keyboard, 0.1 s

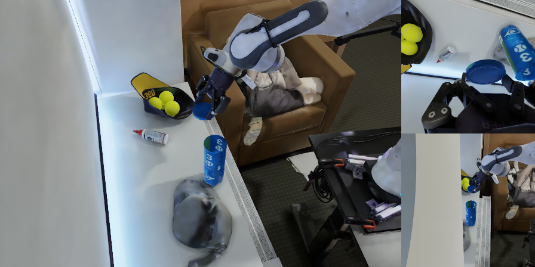R 5 744 755, -47 84 -27, 49 -1 -87, 77. Camera 973, 0 75 66, 100 0 0

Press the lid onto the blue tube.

> d9 r3 s24 q3 x40
